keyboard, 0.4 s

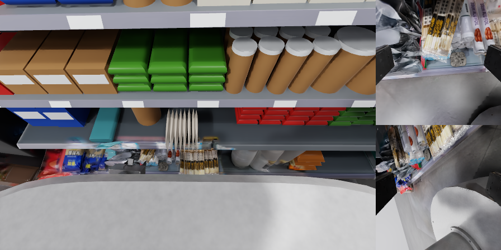R 218 1093 190, -70 58 42, 50 82 -29, 94. L -332 1022 358, 6 78 62, 100 0 -9, 94. Base. Camera 1366, -2 86 52, 100 3 0

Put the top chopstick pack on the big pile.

R> a1 f13 s2 i3 j5 L> f20 w8 k1 e2
